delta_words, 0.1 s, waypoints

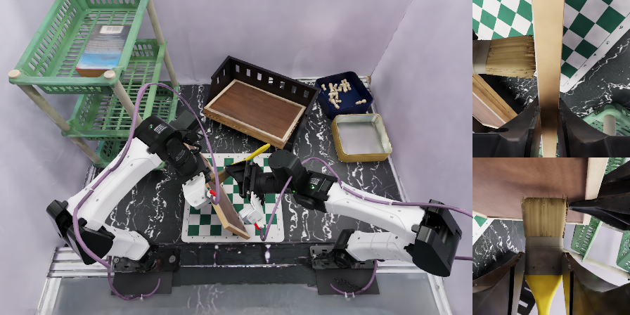R -22 729 372, -90 41 14, -42 -91 1, 37. L -114 723 375, 33 94 -3, -85 28 -44, 14. Camera 948, -1 86 50, 100 2 0

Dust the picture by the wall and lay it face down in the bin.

R left 7 up 12 near 18 tipaway 1 cw 1 tipleft 2 close 37 L down 3 near 3 tipnear 1 tipleft 1 close 14
